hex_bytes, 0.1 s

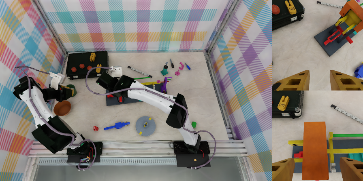R -109 735 477, -10 70 71, 99 0 13, 57. L -357 721 418, 54 64 54, 82 -27 -51, 24. Camera 960, -1 87 50, 100 1 0

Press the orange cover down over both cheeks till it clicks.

8038017F58008008005F7800800800800800800BD1
